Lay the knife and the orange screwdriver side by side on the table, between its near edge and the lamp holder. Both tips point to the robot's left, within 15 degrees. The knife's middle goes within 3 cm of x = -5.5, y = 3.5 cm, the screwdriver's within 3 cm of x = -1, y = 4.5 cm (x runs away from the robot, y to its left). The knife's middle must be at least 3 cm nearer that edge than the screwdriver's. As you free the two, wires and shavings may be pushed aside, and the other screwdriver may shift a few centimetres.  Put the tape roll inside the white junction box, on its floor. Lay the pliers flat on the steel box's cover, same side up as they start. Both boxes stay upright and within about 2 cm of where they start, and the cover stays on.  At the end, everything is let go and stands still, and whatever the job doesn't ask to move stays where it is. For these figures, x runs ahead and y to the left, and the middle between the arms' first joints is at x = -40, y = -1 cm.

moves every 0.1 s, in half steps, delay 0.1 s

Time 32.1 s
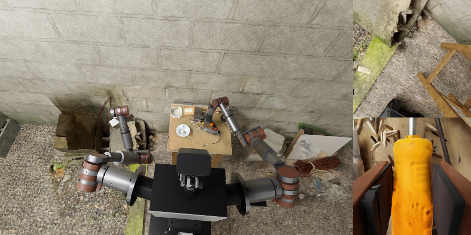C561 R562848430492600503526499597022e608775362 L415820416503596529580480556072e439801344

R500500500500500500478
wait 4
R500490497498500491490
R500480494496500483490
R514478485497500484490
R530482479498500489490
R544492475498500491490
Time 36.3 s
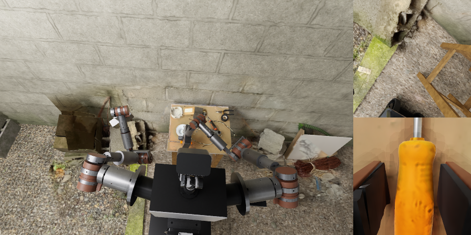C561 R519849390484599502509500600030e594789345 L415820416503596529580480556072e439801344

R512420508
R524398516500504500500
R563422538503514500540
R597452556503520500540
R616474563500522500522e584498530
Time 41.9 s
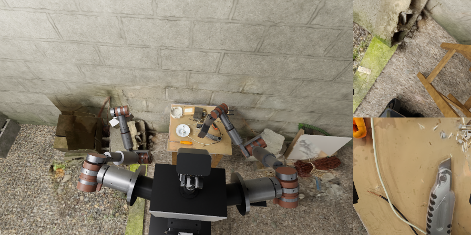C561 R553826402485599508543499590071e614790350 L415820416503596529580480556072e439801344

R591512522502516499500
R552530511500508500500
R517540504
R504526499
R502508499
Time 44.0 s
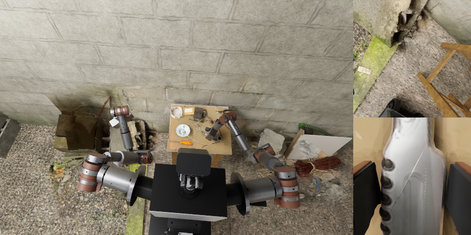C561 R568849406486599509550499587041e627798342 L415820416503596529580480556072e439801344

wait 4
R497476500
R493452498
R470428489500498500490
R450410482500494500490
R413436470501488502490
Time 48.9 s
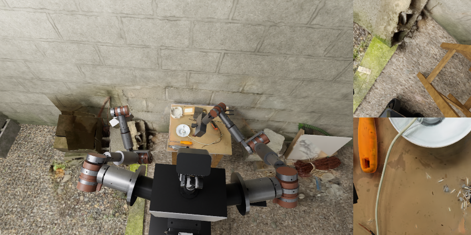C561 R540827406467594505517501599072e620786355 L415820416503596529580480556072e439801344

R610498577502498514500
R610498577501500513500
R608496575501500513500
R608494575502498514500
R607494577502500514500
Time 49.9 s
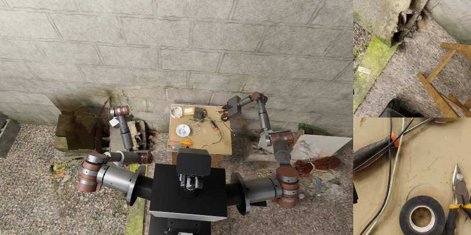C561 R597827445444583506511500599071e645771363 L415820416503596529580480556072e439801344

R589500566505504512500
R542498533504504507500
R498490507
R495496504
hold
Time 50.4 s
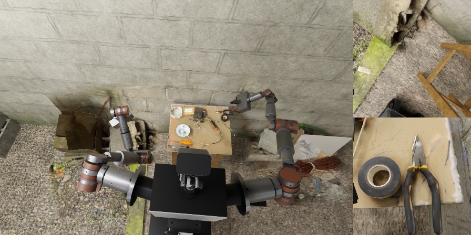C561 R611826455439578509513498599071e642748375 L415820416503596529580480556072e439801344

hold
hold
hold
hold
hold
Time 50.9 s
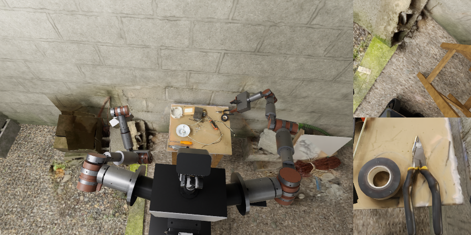C561 R611827455438578509513498599071e642748375 L415820416503596529580480556072e439801344

hold
hold
hold
hold
hold
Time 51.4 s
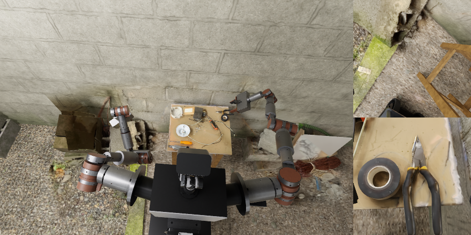C561 R611827455438578509513499599071e642748376 L415820416503596529580480556072e439801344

hold
hold
hold
hold
hold
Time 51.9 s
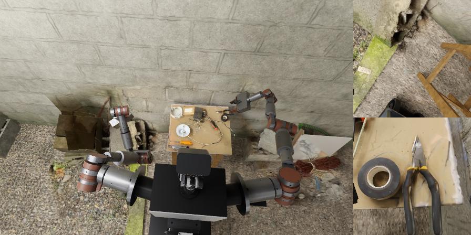C561 R611827455438578509513499599071e642749375 L415820416503596529580480556072e439801344

R508510501502500490500
R515522502504500483500
R527538503506500471500
R536560495508500461500
R538554501510502460500e501568467
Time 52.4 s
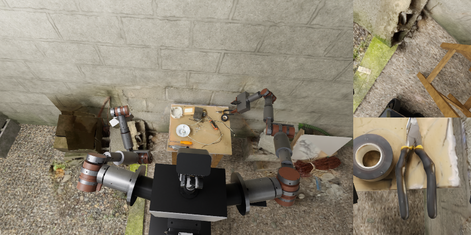C561 R615832456452587512512493599071e642759371 L415820416503596529580480556072e439801344

R537554500508500461500
R525538502508500472500
R517524501505500482500
R510514499502502490500
R506504500
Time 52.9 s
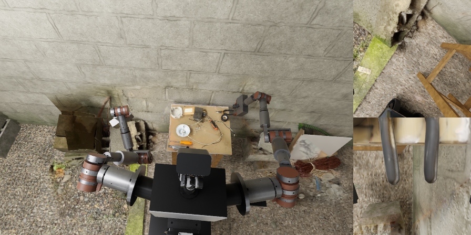C561 R622841457476595519510483598071e642770366 L415820416503596529580480556072e439801344

hold
hold
hold
R497518503500500500491
R491536505500500500491
R488540505
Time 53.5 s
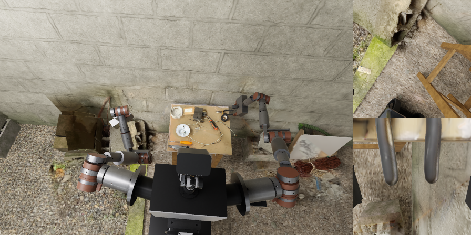C561 R621845457477595519510483598065e640770366 L415820416503596529580480556072e439801344

R490536506
R491530505
R491526505
R494514502498500501460
R496502501498500501460
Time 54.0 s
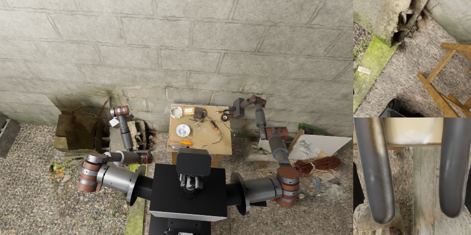C561 R620853458477595519510483598063e636766369 L415820416503596529580480556072e439801344

R500498503500500500460
R500498500500500500460
R500498500500500500460
hold
hold
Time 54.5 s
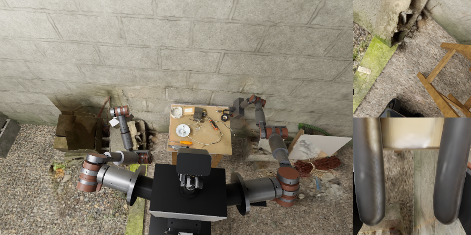C561 R619854458477596518510484598047e635765370 L415820416503596529580480556072e439801344

hold
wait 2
R493480498500504500490
R488458495500510500490
R475430490502518499490
R466410485500526497490
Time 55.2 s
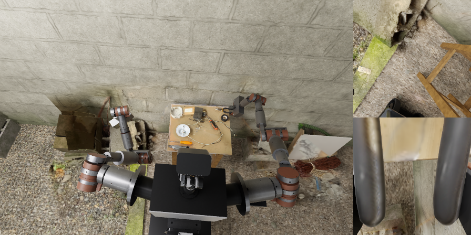C561 R617846458477595520516484597047e636769367 L415820416503596529580480556072e439801344

R446424478497536497490
R428440472496546498490
R417468469496548498490
R414488469495548497490
R413500467495548497490
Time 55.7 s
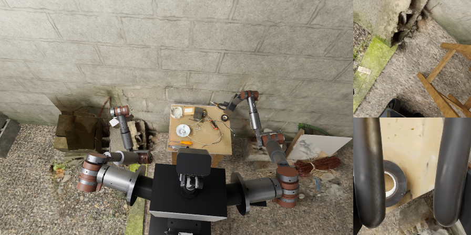C561 R600831451488597523554487583047e631777362 L415820416503596529580480556072e439801344

R411500468497548497490
R410500467499548498490
R410498467499548498490
R412500466500548497490
R412498466502548499490
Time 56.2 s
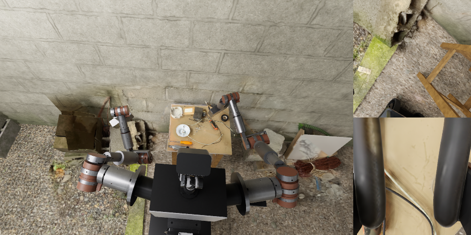C561 R578831443502597523586486549047e612780359 L415820416503596529580480556072e439801344

R410500467503548497490
R411500468503548497490
R410498467506546498490
R410496467507548499490
R423512469507542499490
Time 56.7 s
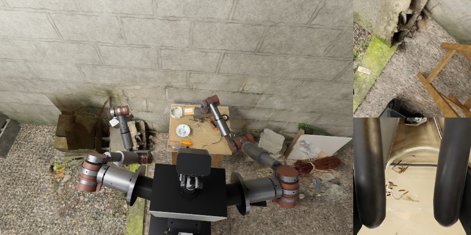C561 R556832434516596522599483503047e590777355 L415820416503596529580480556072e439801344

R435526474506534498490e452468494
R463536485503516497490e484480503
R490536498
R503532500
R502524499
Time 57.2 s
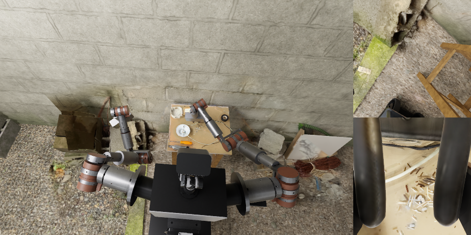C561 R546838430521595523597482484047e581771354 L415820416503596529580480556072e439801344

R500512500
hold
hold
hold
hold
R500500500500500500516
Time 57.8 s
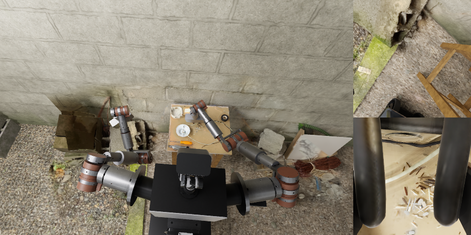C561 R546842430521595522597482484047e581772354 L415820416503596529580480556072e439801344

R500500500500500500516
R500500500500500500511
hold
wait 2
R498480494
R496460490
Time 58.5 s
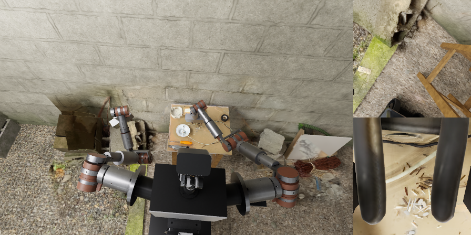C561 R546841430521595522597482484063e582772354 L415820416503596529580480556072e439801344

R513438491501492504500
R532422494499484508500
R570458513501470510508e604546516
R597492532503458513508e635550518
R618508541505456512500
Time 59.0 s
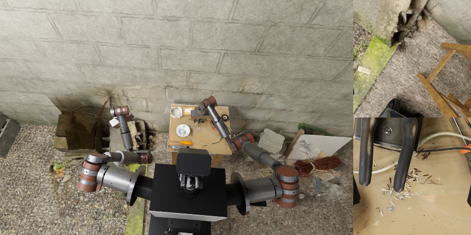C561 R554827430510596526599489502070e595779355 L415820416503596529580480556072e439801344

R614510539506456513500
R614510539509456513500
R615510538511458512500
R615510538512458511500
R614510536513458512500
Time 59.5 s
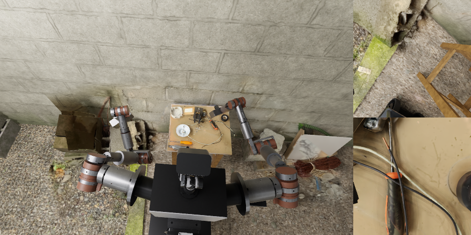C561 R580828440488594532592499540071e626787354 L415820416503596529580480556072e439801344

R597528529514466509500
R582544524511474506500
R543548510505486503500
R518544503
R500524497
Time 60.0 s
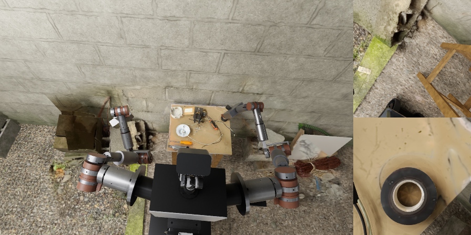C561 R602836447471589536577499564071e646789349 L415820416503596529580480556072e439801344

R500508497
hold
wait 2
R498516501
R497532503
R497534500
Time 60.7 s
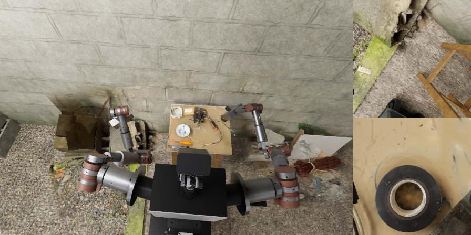C561 R602839447471588536576499564071e645790348 L415820416503596529580480556072e439801344

R497530497
R499528498
R500526500
R500514500500500500460
R500504497500500500460
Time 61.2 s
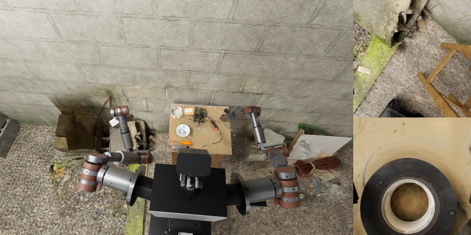C561 R601847448471589536576499565071e644792347 L415820416503596529580480556072e439801344

R500500500500500500460
R500502500500500500460
R500500500500500500460
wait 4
R499476498
R497452497
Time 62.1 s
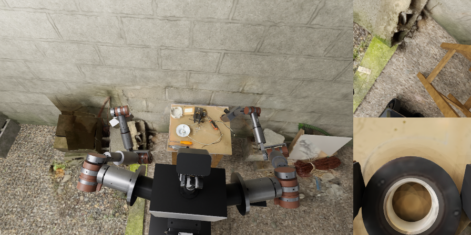C561 R601847447471589536576499565058e644791347 L415820416503596529580480556072e439801344

R490418498
R483392499
R443402505505498503490
R406420508509496508490
R379456507511494509490
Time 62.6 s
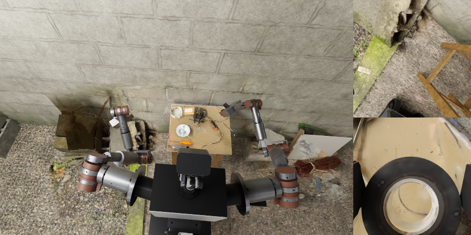C561 R593826447469587537576499565058e642788351 L415820416503596529580480556072e439801344

R370486510512494508490
R363496508511494509490
R364498505511494509490
R362498506511494509490
R362498506511494509490
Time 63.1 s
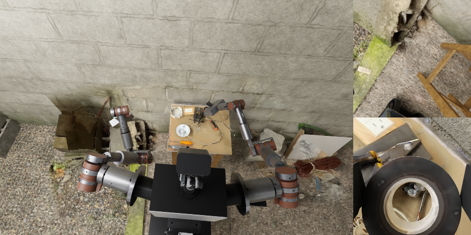C561 R559822449460580545573498569058e624789353 L415820416503596529580480556072e439801344

R364496505511494509490
R364496505512494508490
R365496506512496508490
R364496505511496509490
R382520507509496508490
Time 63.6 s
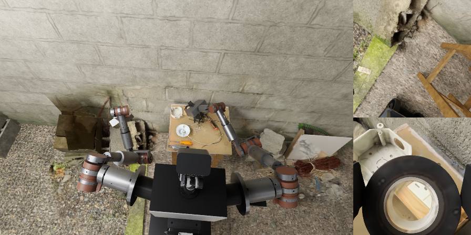C561 R523822452453572551570496571058e603786352 L415820416503596529580480556072e439801344

R403544510507496505490
R446550508
R474544504
R493524504
R497506500
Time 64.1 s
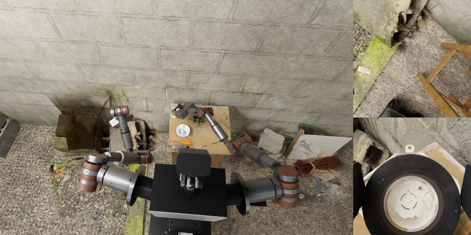C561 R507833454450568553569494572058e590780352 L415820416503596529580480556072e439801344

hold
hold
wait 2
R497510503
R492520507
R492524507
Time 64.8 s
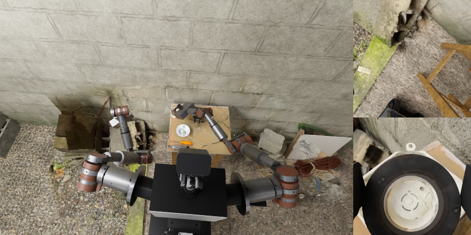C561 R506834454450568553569494572058e589779353 L415820416503596529580480556072e439801344

R494522505500498500490
R497520503
R498518501
R500518500
R500520500
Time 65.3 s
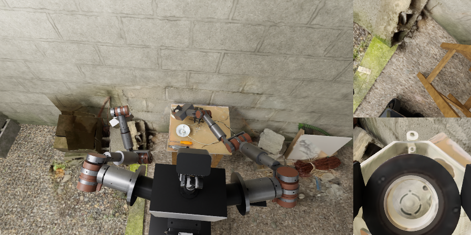C561 R505840455449568553568494573058e587776354 L415820416503596529580480556072e439801344

R500520500
R499518498e501490507
R499510498e504494507
hold
hold
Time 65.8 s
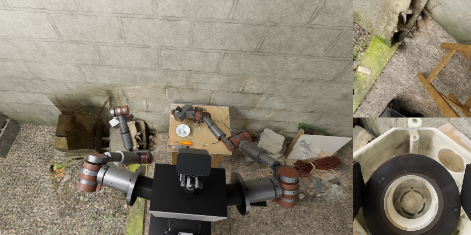C561 R504844455449568553568495573058e586774355 L415820416503596529580480556072e439801344

hold
R501500502500500500514
hold
hold
R500500500500500500490
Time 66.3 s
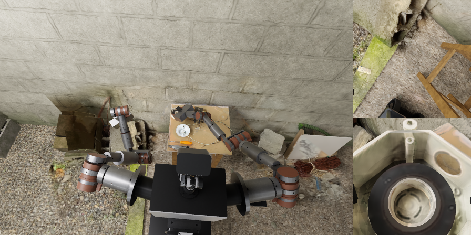C561 R505844455449568553568495573072e586774356 L415820416503596529580480556072e439801344

R500500500500500500490
hold
hold
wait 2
R502480499
R503460497
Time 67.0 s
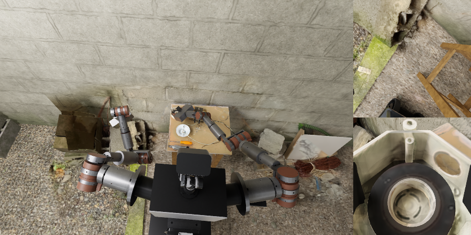C561 R505843455449568553568495573063e587774355 L415820416503596529580480556072e439801344

R513446491
R521438484
R540440470503500500509
R555442460501500502509
R549462465
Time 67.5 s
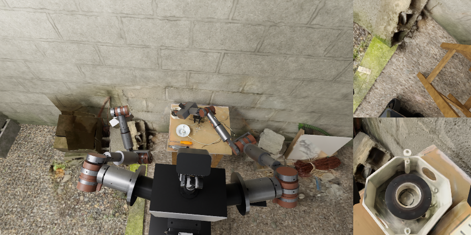C561 R511827451448567553568495573070e597783353 L415820416503596529580480556072e439801344

R533472477
R515488487
R506498498
hold
hold
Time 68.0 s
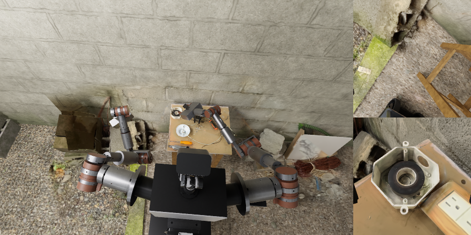C561 R516822447448567553568495573071e605788350 L415820416503596529580480556072e439801344

hold
hold
hold
hold
hold
